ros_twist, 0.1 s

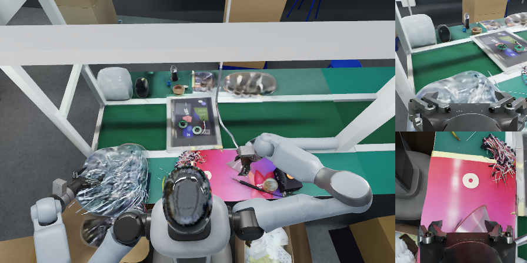R 309 -252 186, 3 26 -96, 100 9 5, 78. L 293 459 254, 75 -29 -59, -36 -93 0, 103. Camera -135 -13 1352, 50 -3 -86, -4 -100 1

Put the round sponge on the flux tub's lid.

right_twist: {linear: {x: 0.049, y: 0.204, z: -0.164}, angular: {x: -0.03, y: 0.14, z: 0.74}}
right_gripper: {position: 0.078}
left_twist: {linear: {x: 0.000, y: 0.000, z: 0.000}, angular: {x: 0.00, y: 0.00, z: 0.00}}
left_gripper: {position: 0.103}
